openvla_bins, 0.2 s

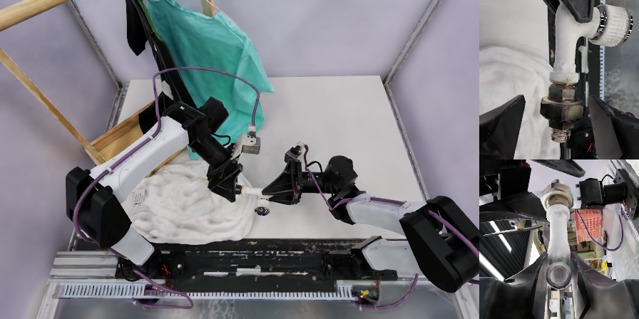R 71 86 697, -100 -3 7, 4 62 78, 23. L -15 75 709, 67 64 38, -5 54 -84, 67. Camera 856, -3 -49 -87

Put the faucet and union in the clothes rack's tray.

128 128 128 128 128 128 0 128 128 128 128 128 128 199
